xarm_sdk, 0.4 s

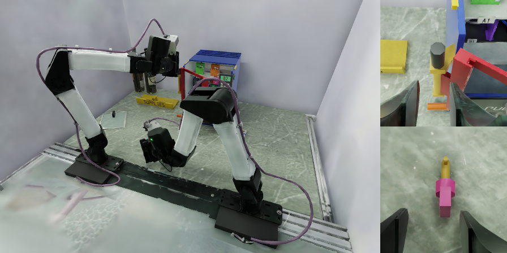R 116 132 25, 51 78 -35, 83 -55 -1, 41. L 374 114 300, 97 2 -23, 2 -100 1, 24. Camera -447 -266 627, 77 29 -58, 35 -94 0
right.set_servo_cartesian([115.6, 131.5, 25.3, -177.8, -69.4, 54.3])
right.set_gripper_position(402)
left.set_servo_cartesian([374.2, 114.1, 300.4, 177.6, -76.9, 3.5])
left.set_gripper_position(233)

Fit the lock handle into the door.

right.set_servo_cartesian([128.5, 138.6, 19.4, -178.4, -69.2, 54.4])
left.set_servo_cartesian([374.4, 113.9, 300.5, 177.8, -76.9, 3.3])
left.set_gripper_position(230)
